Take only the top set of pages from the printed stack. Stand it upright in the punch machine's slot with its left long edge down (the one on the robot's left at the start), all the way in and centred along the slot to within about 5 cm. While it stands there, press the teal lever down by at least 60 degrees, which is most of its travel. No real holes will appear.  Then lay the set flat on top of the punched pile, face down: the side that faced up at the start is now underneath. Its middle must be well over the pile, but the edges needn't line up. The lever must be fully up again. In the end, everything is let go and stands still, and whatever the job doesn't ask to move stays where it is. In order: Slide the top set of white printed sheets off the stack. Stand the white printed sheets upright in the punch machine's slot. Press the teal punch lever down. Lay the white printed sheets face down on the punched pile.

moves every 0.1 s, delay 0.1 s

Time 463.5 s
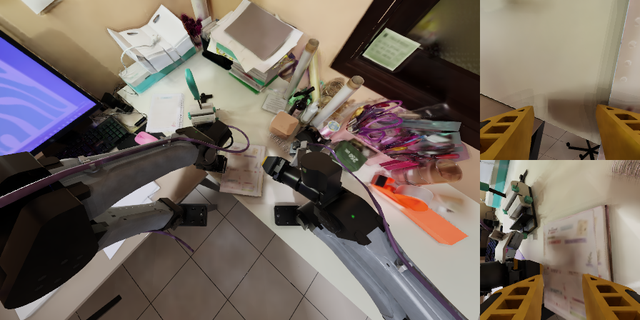C573 R524613286449561561570570489032 L473637287496600498599504484055

L516487522498501496500
L518488520501501494500
L520489519504501493500
L521490519506500492500
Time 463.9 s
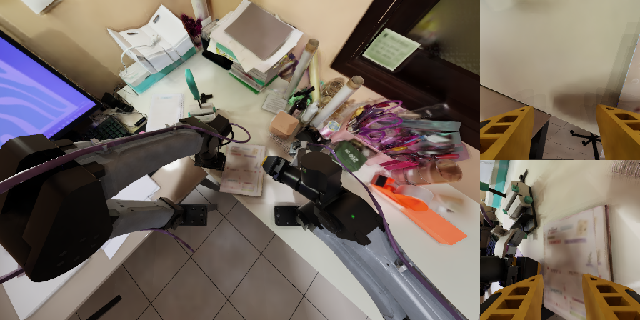C573 R524613286449561561570570489032 L471637287492599491598507482055

L523491521507500491500
L524491523507499491500
L524491523508499490500
L522493520507499491500
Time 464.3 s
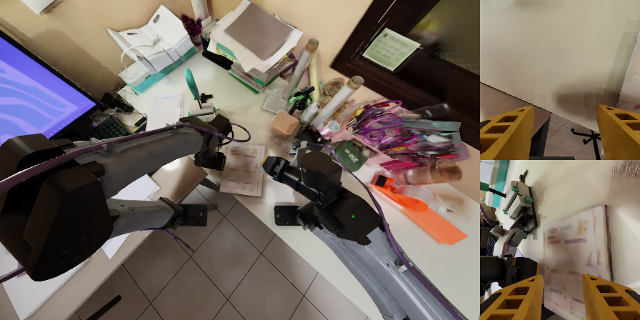C573 R524613286449561561570570489032 L472635289493600493598506482055

L517496514505500493500
L514498510504500494500
L510499508503499495500
L506500505502499497500
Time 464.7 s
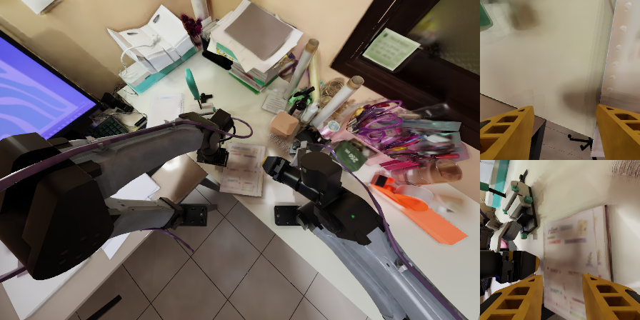C573 R524613286449561561570570489032 L475634292498600496598501483055

L503500502
hold
hold
hold
